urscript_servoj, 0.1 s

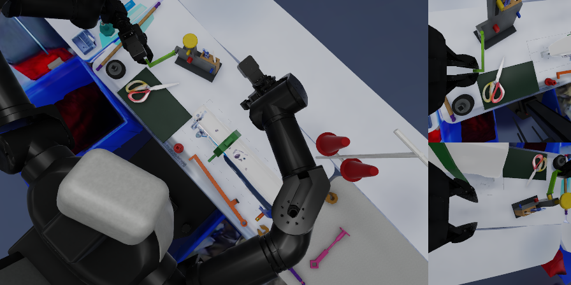R joints 76 -165 -64 -80 -67 45 33, 526 -10 170, 8 24 -97, 99 -9 6, 61. L joints 48 113 10 -98 21 -10 -45, 351 390 97, -7 -25 -97, -95 30 -1, 9. Camera 263 -78 1104, 5 5 -100, 71 -70 0
servoj([1.3203, -2.8754, -1.1121, -1.3933, -1.1652, 0.7848, 0.5705]) # right
rq_move(87) # right
servoj([0.8428, 1.9637, 0.1772, -1.7123, 0.3637, -0.1671, -0.7913]) # left
rq_move(229) # left

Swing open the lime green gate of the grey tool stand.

rq_move(84) # right
servoj([0.8387, 1.9622, 0.1754, -1.7175, 0.3572, -0.1592, -0.7884]) # left
rq_move(169) # left
